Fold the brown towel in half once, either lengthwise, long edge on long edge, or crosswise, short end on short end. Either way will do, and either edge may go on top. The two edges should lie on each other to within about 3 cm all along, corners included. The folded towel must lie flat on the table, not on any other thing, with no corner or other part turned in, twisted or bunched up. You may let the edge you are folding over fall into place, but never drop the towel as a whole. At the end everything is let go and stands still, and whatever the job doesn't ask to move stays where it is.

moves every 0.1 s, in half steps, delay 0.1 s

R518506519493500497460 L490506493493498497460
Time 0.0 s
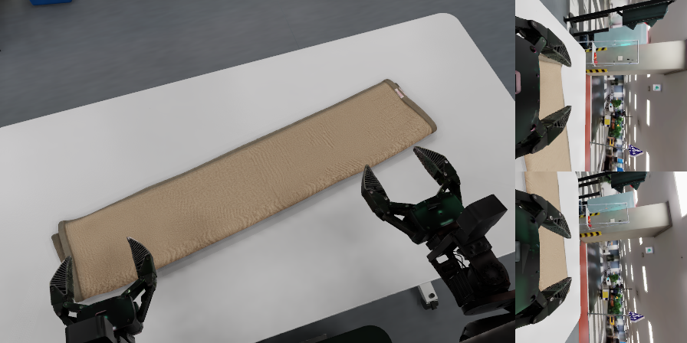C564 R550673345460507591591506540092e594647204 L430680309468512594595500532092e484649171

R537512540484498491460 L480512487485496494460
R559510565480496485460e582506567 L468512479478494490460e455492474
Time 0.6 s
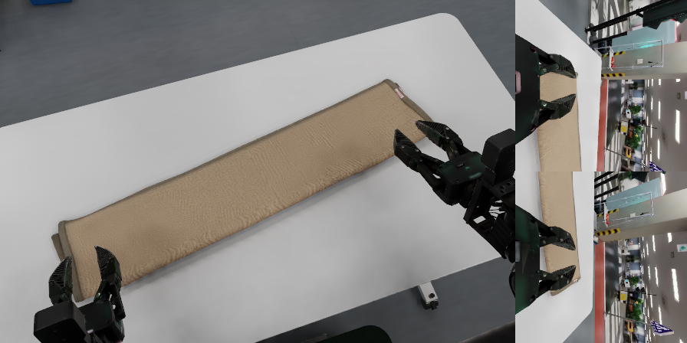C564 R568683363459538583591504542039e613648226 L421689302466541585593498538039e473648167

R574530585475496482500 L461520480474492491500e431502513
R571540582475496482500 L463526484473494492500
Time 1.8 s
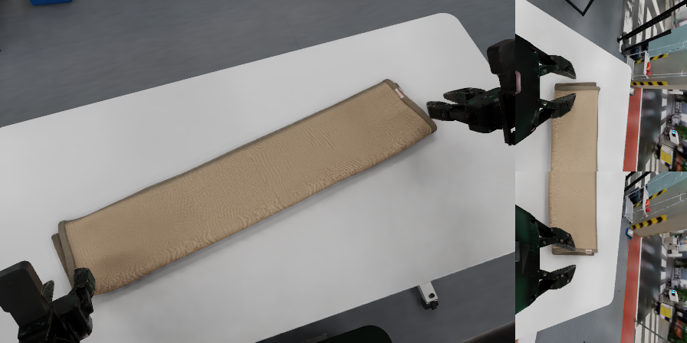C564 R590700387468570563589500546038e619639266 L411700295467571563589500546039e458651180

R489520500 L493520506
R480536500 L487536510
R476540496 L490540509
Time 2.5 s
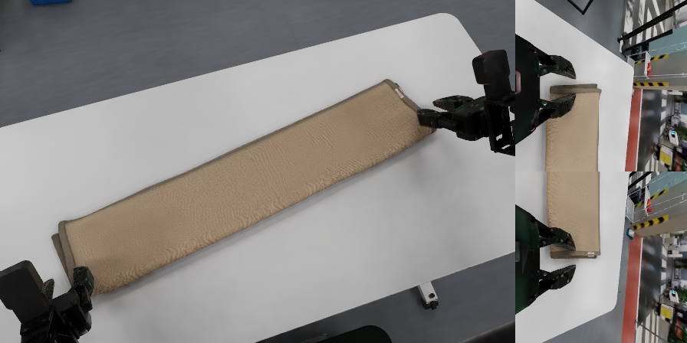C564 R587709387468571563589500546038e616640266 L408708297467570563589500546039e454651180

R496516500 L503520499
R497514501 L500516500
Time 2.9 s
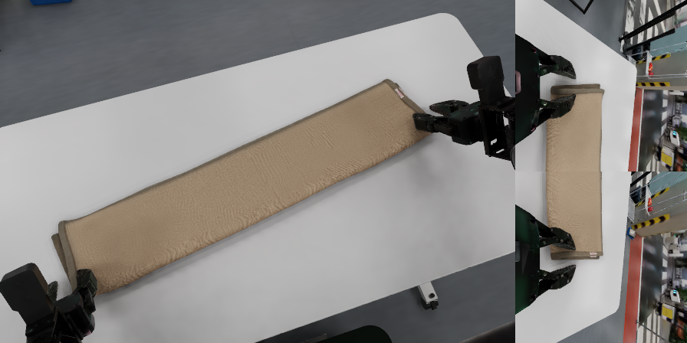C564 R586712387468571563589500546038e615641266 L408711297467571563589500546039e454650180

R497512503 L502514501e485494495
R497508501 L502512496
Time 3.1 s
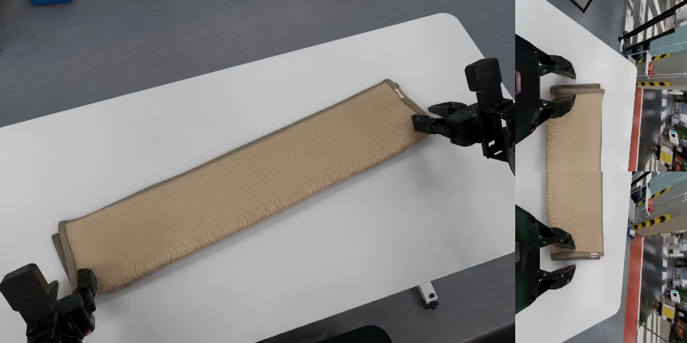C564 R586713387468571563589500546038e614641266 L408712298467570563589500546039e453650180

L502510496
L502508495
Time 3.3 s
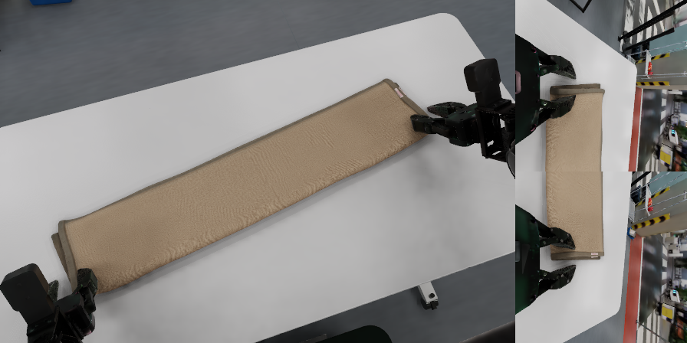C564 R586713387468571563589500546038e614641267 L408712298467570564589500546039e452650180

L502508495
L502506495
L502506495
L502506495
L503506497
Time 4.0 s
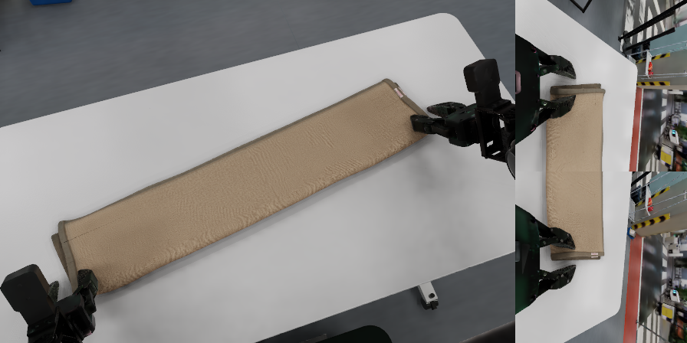C564 R586713387468571563589500545038e614641267 L408713298467570563589500546039e452650180

hold
R500502500500500500461 L501502498498502499461
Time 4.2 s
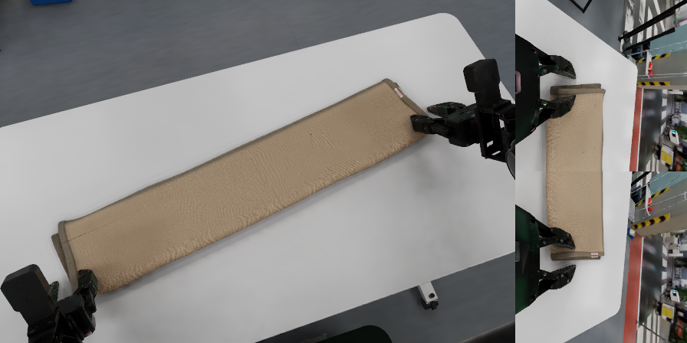C564 R586713387468571563589500545038e614641266 L408713298467570563589500546039e452650180

R500500500500500500461 L501502498500502500461
R503500499500502500472 L497504497499500502470
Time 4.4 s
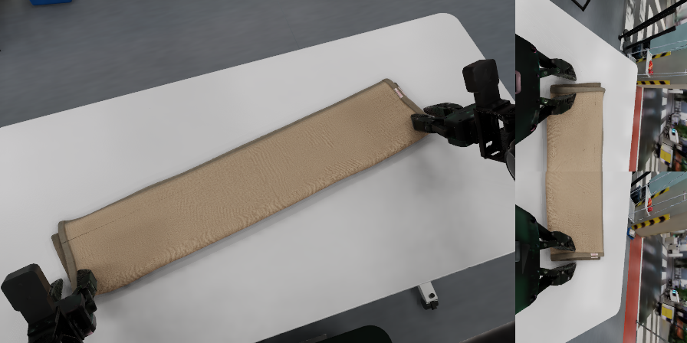C564 R585713387467570563589500546009e614641266 L409712298469570564590499544011e452650179

R506500501500502500491 L496506494497498501489
R506500501500500500491 L493504495497498501492
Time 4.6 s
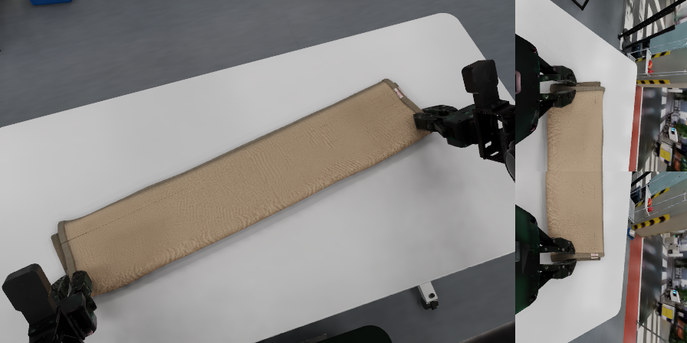C564 R585714387468570563589500545009e614642266 L409713298469570564590499544009e452650179

R505498502500500500491 L493504495497498501492
R505498502 L494504493497498501492
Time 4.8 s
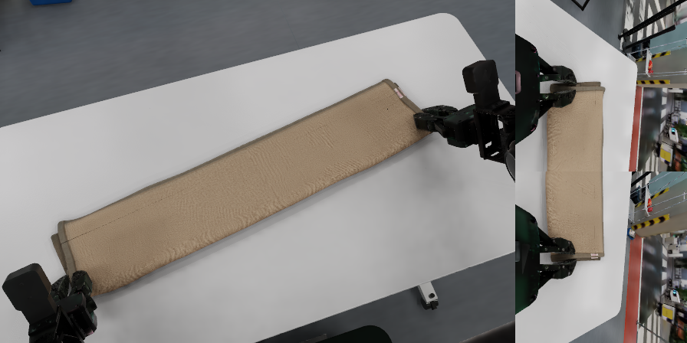C564 R585714387467570563589500546009e614642266 L409713298469570564590499544009e452650180

R504498502 L494504493
R504498502 L494504493
R504498502 L494504493
R504498502 L494504493
R504498502 L494504493
R504498502 L494504493
R504498502 L494504493
R504498502 L493504495
R513482490 L498486479
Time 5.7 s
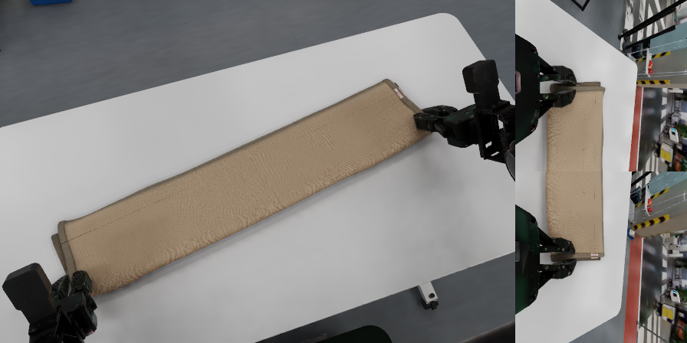C564 R585714387467570563589501546009e614641266 L409713298469570564590500545009e452650179

R520464478 L502468466
R530434463 L509436449
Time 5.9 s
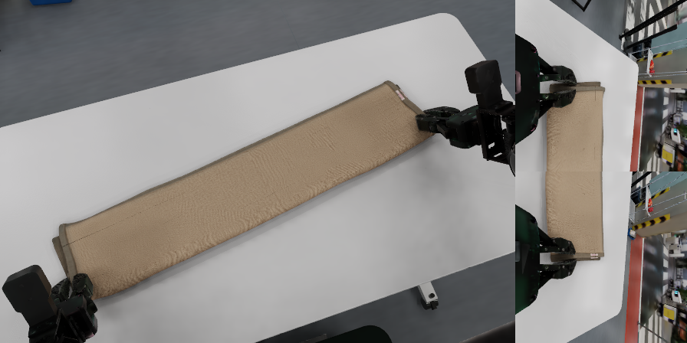C564 R587711384467571562589501546009e617641263 L411711295470572562590499544009e453649177

R537410451 L511410441
R540398448 L513398440
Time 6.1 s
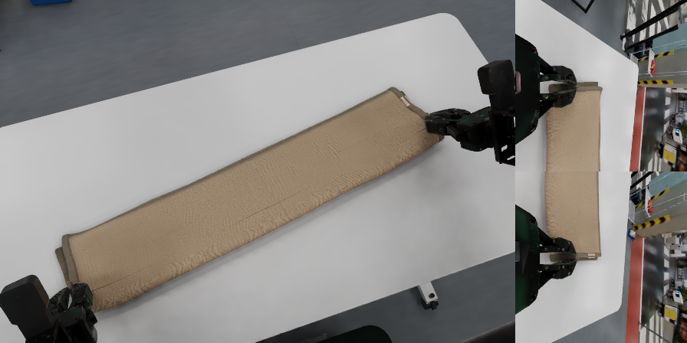C564 R590704378467572562589502546009e622640258 L414703289470572562590499544009e455647171

R538396449 L511394439502498505492
R528404466 L502398461504498506492e509484469
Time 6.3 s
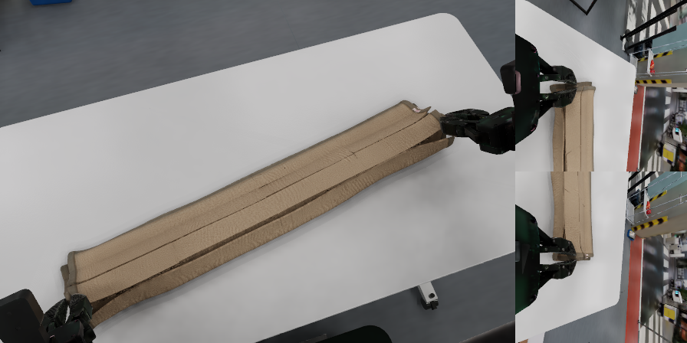C564 R593694372467572562589502546009e626639253 L417694282471573562590499544009e457645167

R518414484 L490410478504496506492e496492489
R497458523 L469454517504496506492
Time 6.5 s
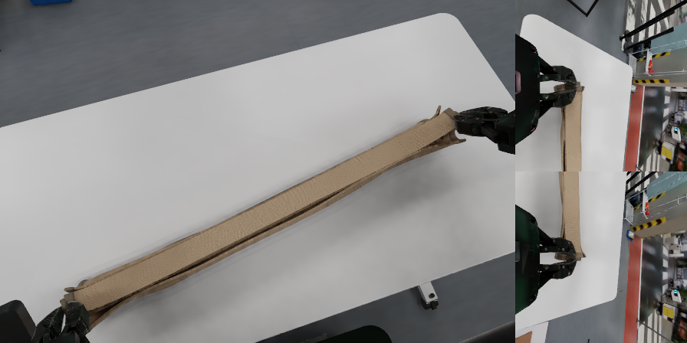C564 R595686369467572562589502546009e628637252 L419687279471573562590498544009e457645166

R479498557 L453492552504496506492
R467522584 L442520577502496505492
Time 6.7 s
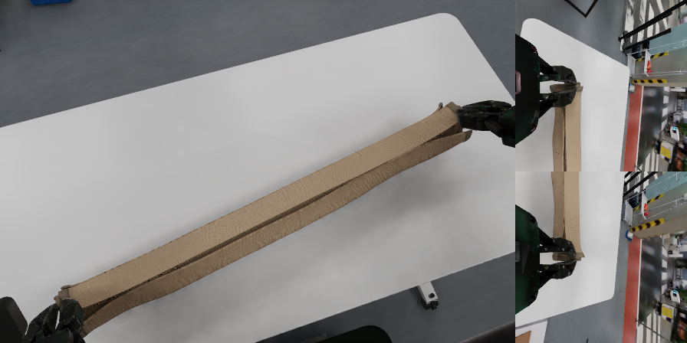C564 R592687373467571562589501546009e627637255 L416687284471572563590498544009e454646170

R460526600 L435526594502496505492e441514579
R457530608 L432528599502496505492e441510583
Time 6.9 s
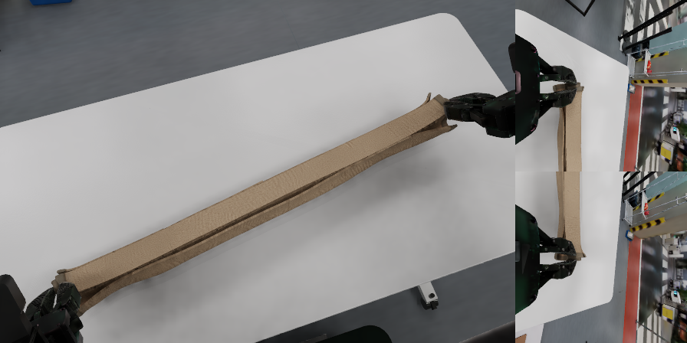C564 R588691382467571562589501546009e623637263 L412690293471572563590498544009e449648177

R456532605 L430532598502496505492
R459534598 L436534592502496505492
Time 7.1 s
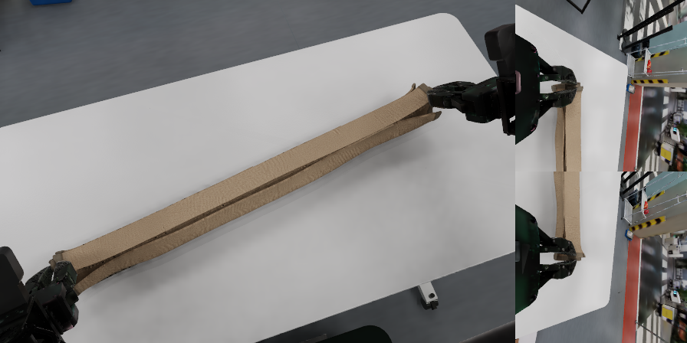C564 R583696392467571562589501546009e617637272 L407695303471572563590498544009e444648185

R463532593 L439534584502496505492
R474538574 L449538567
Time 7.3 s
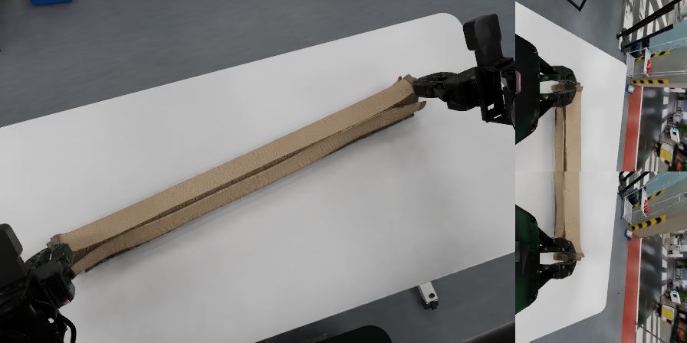C564 R579700401467571562589501546009e610635280 L403700311470572563590498544009e441649193

R479542557 L456540550
R490538537 L467536531
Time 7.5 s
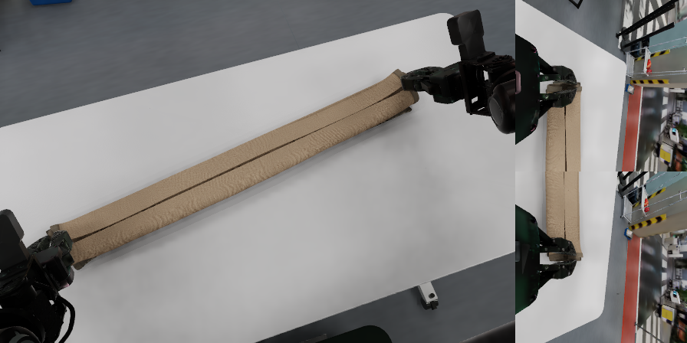C564 R576705406467571562589501546009e604633285 L400705316470571563590498544009e440649197

R493530525 L473528521
R499516517 L477516512
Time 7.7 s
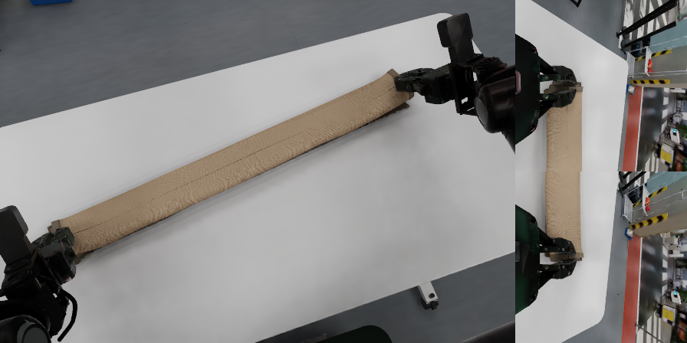C564 R575709408467571562589501546009e600632288 L399709319470571563590499544009e440649200

R500508509 L481508505
R501500507 L483502499
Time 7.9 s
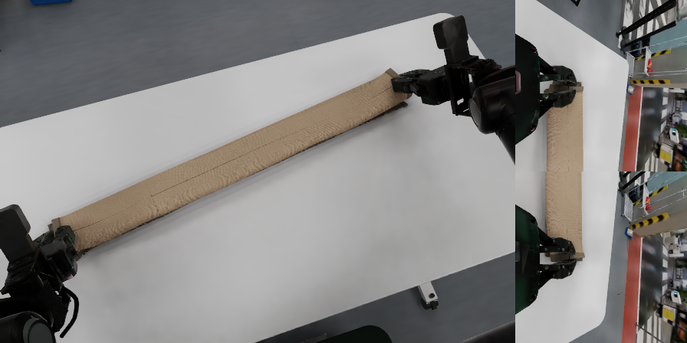C564 R575711409467571563589501546009e599631289 L399710320470571564590499544009e440649200

R502498505 L484500497
R504496506 L485500495
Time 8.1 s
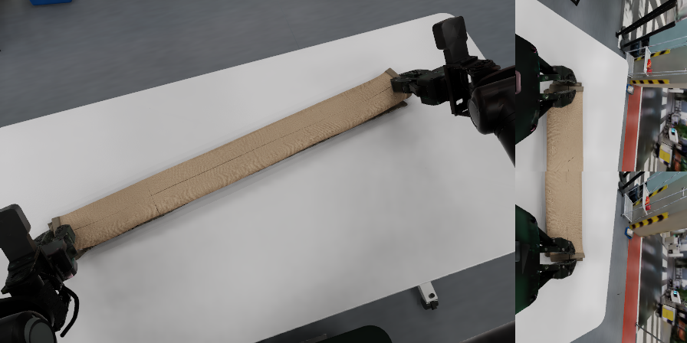C564 R575711409467571563589501546009e598631290 L399710320469571564590499544009e440649201

R505496504 L485500495
R503496503 L485500495
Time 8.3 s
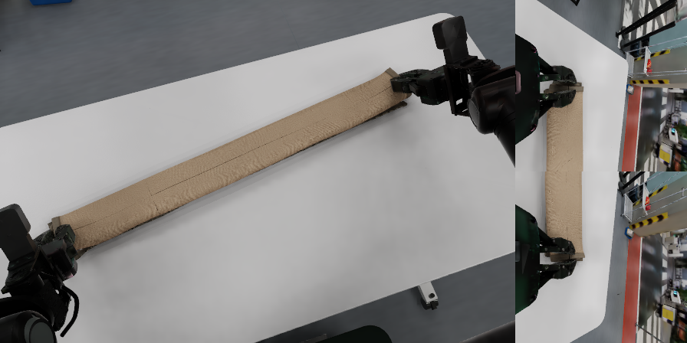C564 R574711409467571563589501546009e598631290 L399710320469571564590499544009e440649201

R503496503 L485500495
R505498504 L485500495
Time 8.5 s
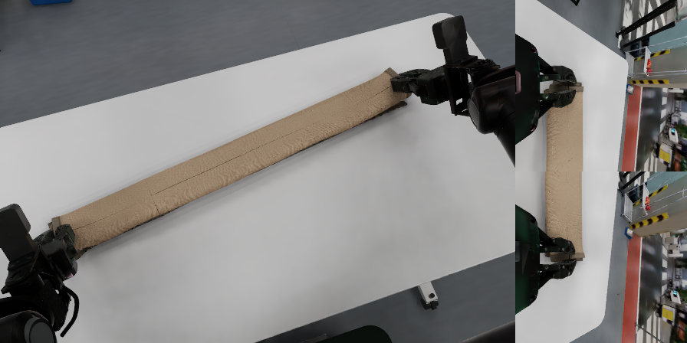C564 R574711409467571563589501546009e598631290 L399710320469571564590499544009e440649201

R503498503 L485500495
R503498503 L485500495
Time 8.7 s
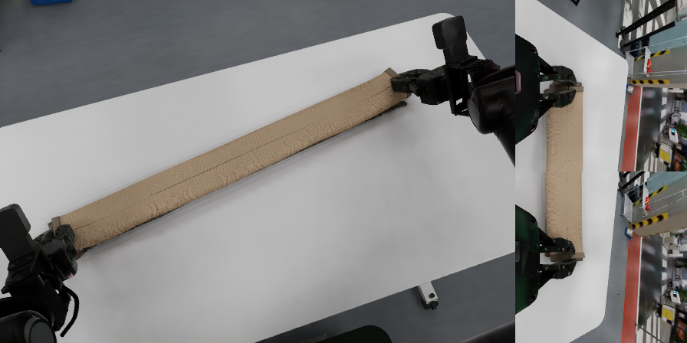C564 R574711409467571563589501546009e598631290 L399710320469571564590499544009e440649201

R503496503 L485500495
R503494503501502498540 L485498495498498504540
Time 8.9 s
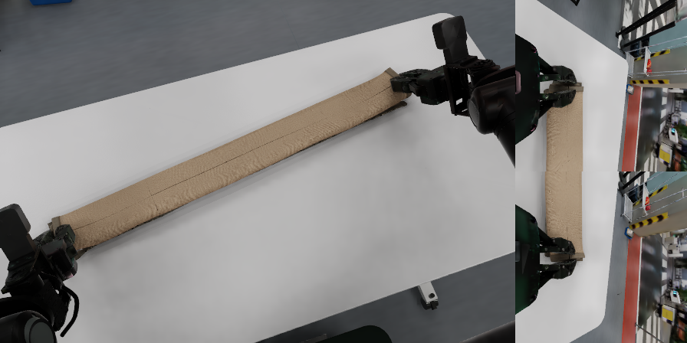C564 R574711409467571563589501546009e598631290 L399710320469571564590499544009e440649201

R503492503501502498540 L485496495498498504540
R504480500502500501540 L488482493499498502540
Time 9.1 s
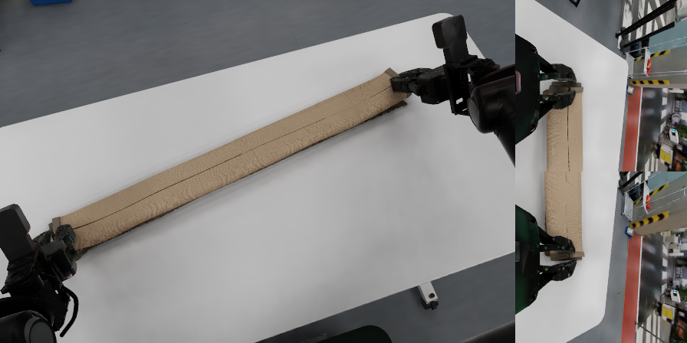C564 R576710409469571563590499544034e599631289 L397711318468571562589501545033e439649200

R502466496501498503539 L495462496502500501540
R513438486501498503527 L495428482504500502528
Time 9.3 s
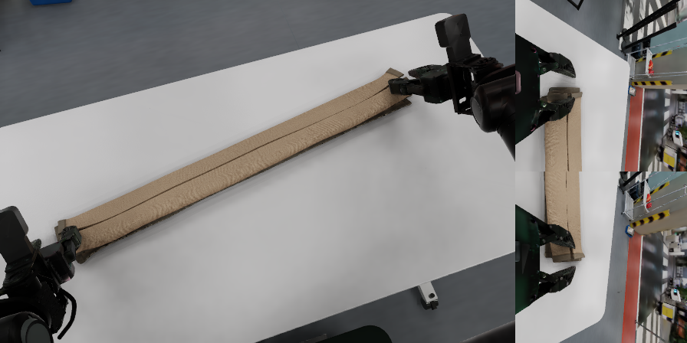C564 R577708409469571563590499544057e602632288 L397709317468572562589501545055e439648199

R519416476501498503516 L497406468504500502518
R529412465504498502506 L499402458505498502507
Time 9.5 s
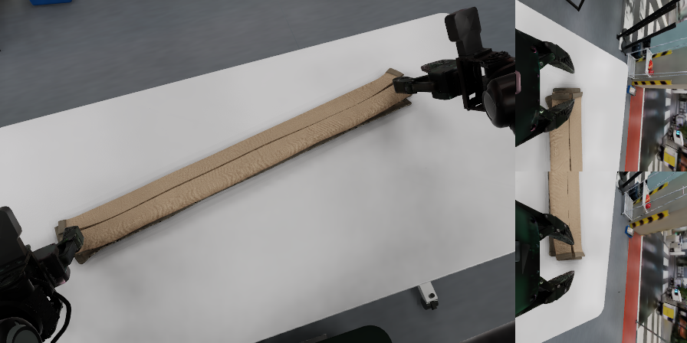C564 R580700406469572563590500544072e607632285 L398701313469573561589500545071e439648196

R530418456 L503408449505498502500
R521446463 L504434460
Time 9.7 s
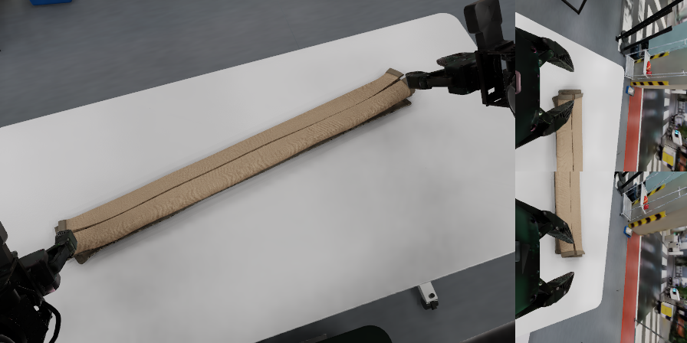C564 R584692401469571563590500544073e613633281 L399693307469572562589500545073e439648193

R510462478 L498452475
R498484486 L500472491
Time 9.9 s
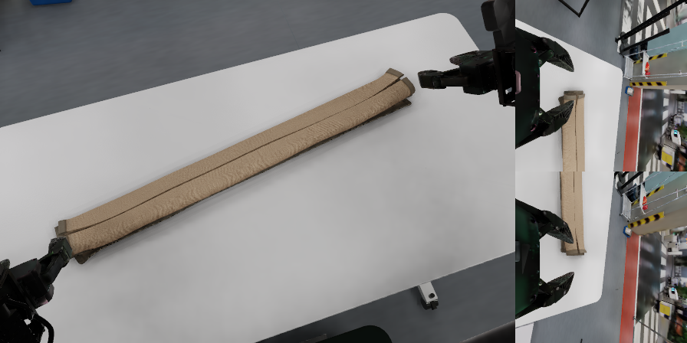C564 R586689399469571563590500544073e616633278 L400689304469572562589500545073e440648190

R495492498 L495482502
R489496500 L497488507
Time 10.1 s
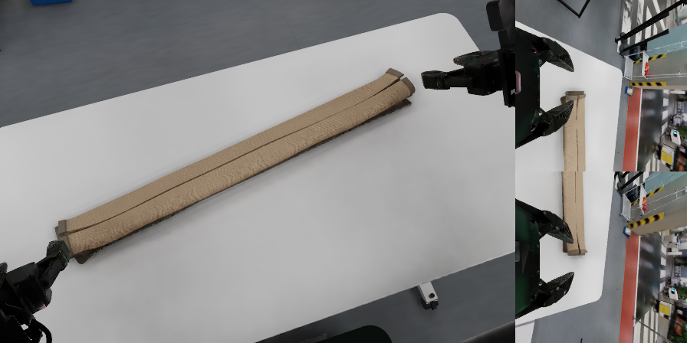C564 R587688399469571563590499544073e617633277 L399689303468572562589501545073e440648189

R489496500 L498488505
R489496500 L498488505
R489496500 L497488507
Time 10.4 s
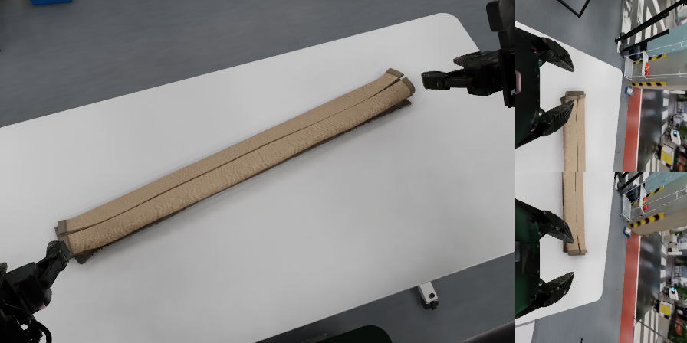C564 R587688398469571563590500544073e617633277 L399688303468572562589501545073e440648189

R491496500 L498492505
R494498499 L498494504
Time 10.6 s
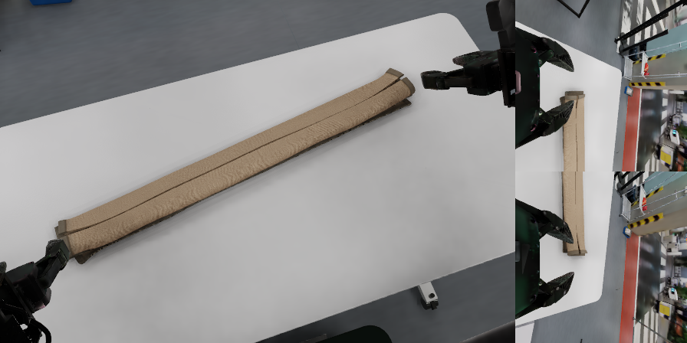C564 R587688399469571563590500545073e617633277 L399688304468571563589500545073e440648189

R494498499 L499496502
R496500500
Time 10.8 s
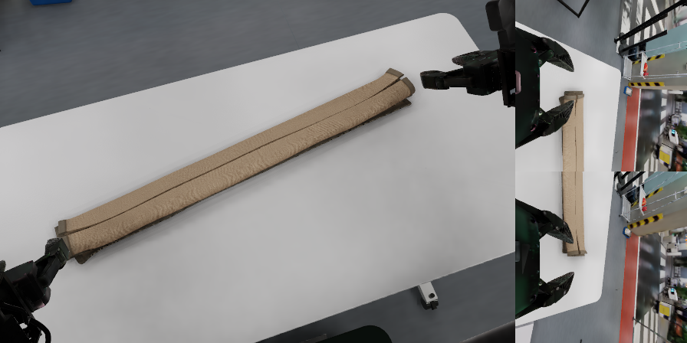C564 R586687399468570563589500545073e617633277 L399687304468571563589500545073e440648189

hold
hold
